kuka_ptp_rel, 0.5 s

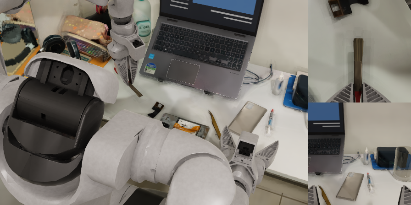R joints -142 3 8 -166 4 -24 8, 360 -248 184, 94 3 -35, 2 -100 -1, 119. L joints -27 36 123 -72 -18 -2 -64, 570 200 41, -2 -5 -100, -84 54 -1, 10. Camera -361 -288 1009, 64 27 -72, 39 -92 0

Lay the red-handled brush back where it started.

L: PTP_REL {A1 0.62, A2 -2.09, A3 3.46, A4 3.22, A5 -1.87, A6 -2.24, A7 2.68}
L: GRIP(0.0)
